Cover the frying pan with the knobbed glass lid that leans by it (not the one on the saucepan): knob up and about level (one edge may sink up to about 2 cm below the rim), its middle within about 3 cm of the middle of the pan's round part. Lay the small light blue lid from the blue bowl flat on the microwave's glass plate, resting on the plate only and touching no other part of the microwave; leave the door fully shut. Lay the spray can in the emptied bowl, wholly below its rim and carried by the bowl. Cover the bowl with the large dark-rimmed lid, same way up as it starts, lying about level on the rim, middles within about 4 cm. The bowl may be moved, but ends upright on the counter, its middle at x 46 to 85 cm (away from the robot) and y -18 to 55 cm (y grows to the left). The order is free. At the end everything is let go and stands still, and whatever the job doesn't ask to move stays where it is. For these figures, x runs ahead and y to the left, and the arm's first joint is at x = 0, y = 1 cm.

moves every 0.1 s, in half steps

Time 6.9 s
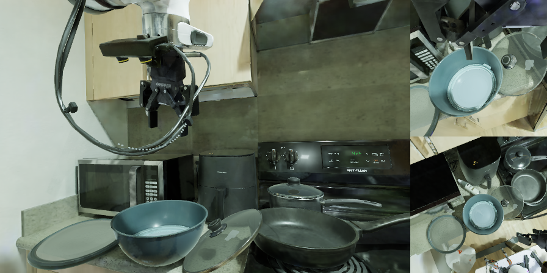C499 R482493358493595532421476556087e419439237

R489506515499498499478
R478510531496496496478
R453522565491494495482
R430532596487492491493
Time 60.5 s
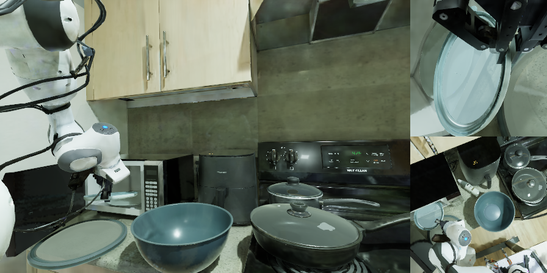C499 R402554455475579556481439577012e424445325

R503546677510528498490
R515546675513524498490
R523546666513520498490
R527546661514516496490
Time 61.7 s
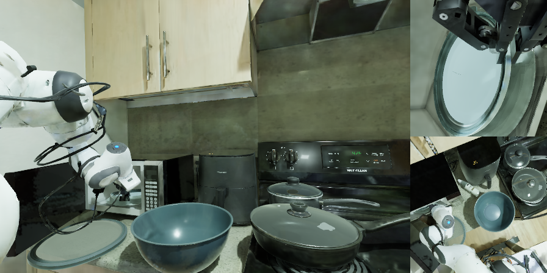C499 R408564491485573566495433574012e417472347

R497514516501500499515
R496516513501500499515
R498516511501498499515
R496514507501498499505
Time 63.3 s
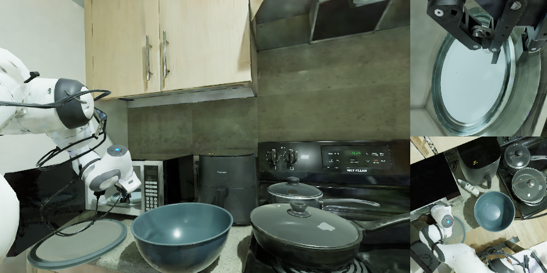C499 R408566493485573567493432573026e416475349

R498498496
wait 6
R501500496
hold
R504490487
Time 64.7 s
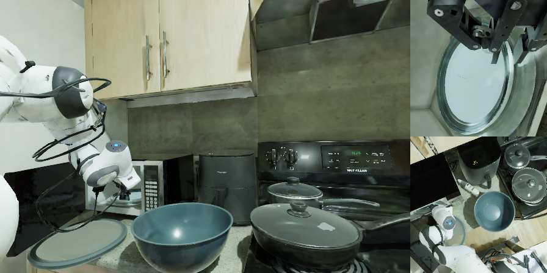C499 R409560489485572568494431572026e418469346

R509444439
R507466456
R505488470
R505502483
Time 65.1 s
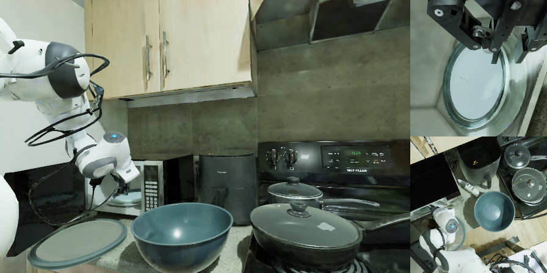C499 R409554483484572567493431572026e419461340

R504508493
R506508500
R506504503
R504502504
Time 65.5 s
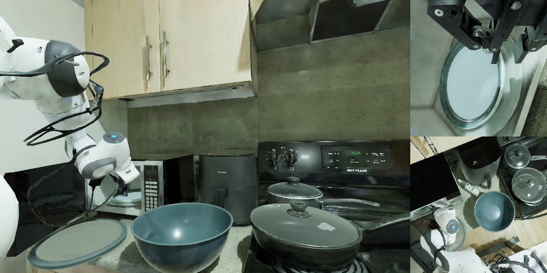C499 R410554482484573567493432573026e419460340

R503502505
R502502504
R499502504
R499502504
R499502504
R499502504
R499502504
R499502504
R499502504
R499502504
R499500504
R499500504
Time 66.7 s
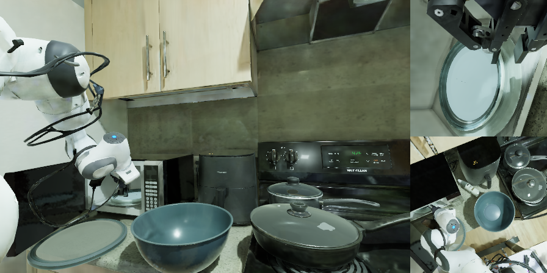C499 R410555482485573567493432573026e419460340

R499498504
R499498504
hold
hold
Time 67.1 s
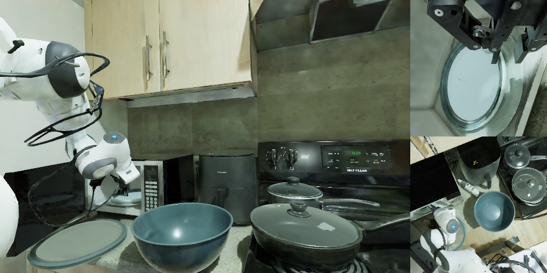C499 R410555482485573567493432573026e419460340

hold
hold
hold
R493490481496496496473
R487482464493492493473
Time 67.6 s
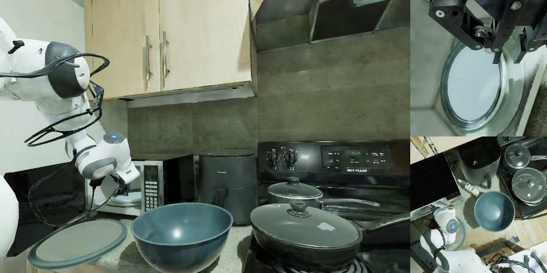C499 R410554482485573567493432573017e418460340

R475464426488484487477
R464448390482476484488
R459432354475470480500
R458424325471468479500
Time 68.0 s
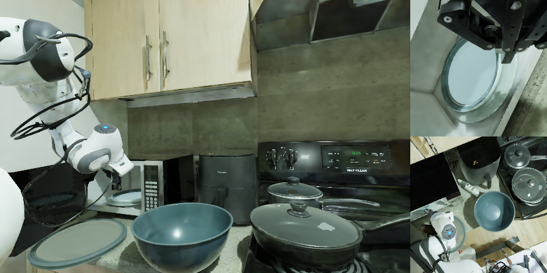C499 R404549477485576564481435573000e415455335

R453418316466464475500
R447420310465462474500
R436418322463460472500
R427418335463458469500
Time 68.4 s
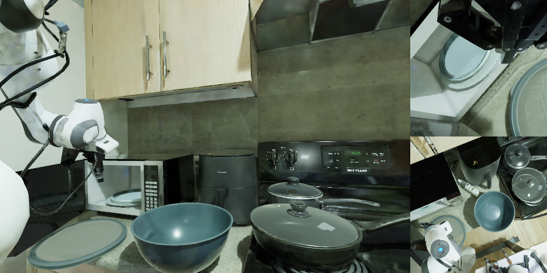C499 R393536457486585550457449575000e414441317

R418416357461456468500
R415414376461456465500
R412410394464456462500
R412408413467456459500
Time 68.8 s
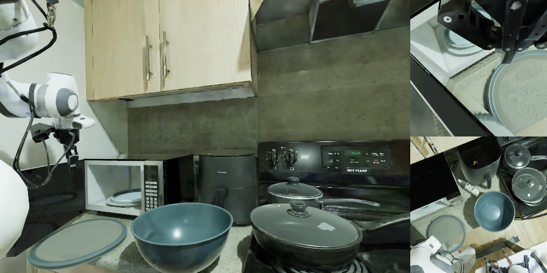C499 R375520437491595529430473567000e416435307

R398422431470460462500
R388438445473464465500
R377468470478470467500
R369496490483474471500
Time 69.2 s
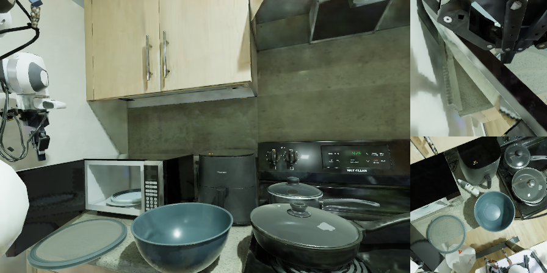C499 R357510427497599517418488556000e411437307

R410552505487482475500
R454596512492488479500
R542588516495492485500
R610558518497494489500
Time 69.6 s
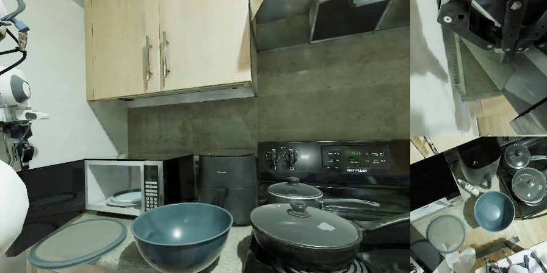C499 R343520427504599512413498550000e400445314

R658520521500492494500
R687496519500490497500
R698490522498488496500
R693490525498486496500
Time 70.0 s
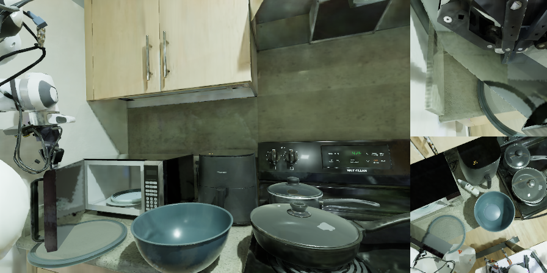C499 R363523434505599512412499547000e406443315

R679494537498486496500
R666500549500486497500
R650504567499486499500
R638506580499486499500
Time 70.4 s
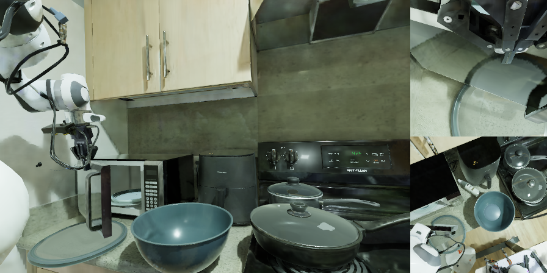C499 R388522442506599513409500542000e413442317

R620506602499486499500
R607506617499486499500
R581508607497488497500
R559508593494490497500
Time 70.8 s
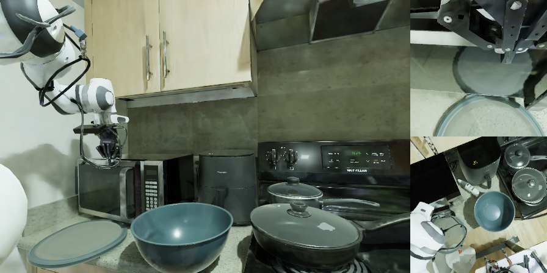C499 R406522459504599515407498537000e416449329

R536506570494492497500
R524502557494492497500
R515500535493494499500
R513496522
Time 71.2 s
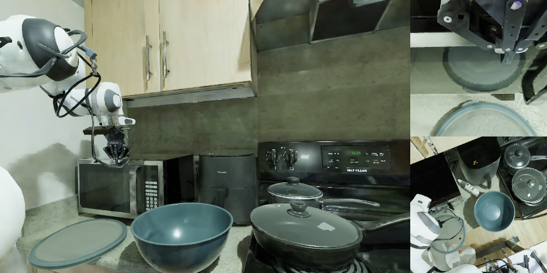C499 R409523465505599512406500535000e417457337

R514496520
R515496522
R515496522
R515496522
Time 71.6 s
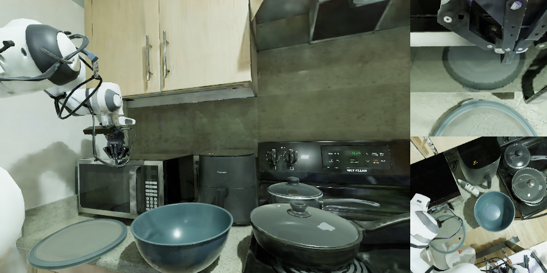C499 R409523465505599511406501535000e417458338

R517496520
R517496520
R517496520
R519490509
R521486495
R527476470
R534466444
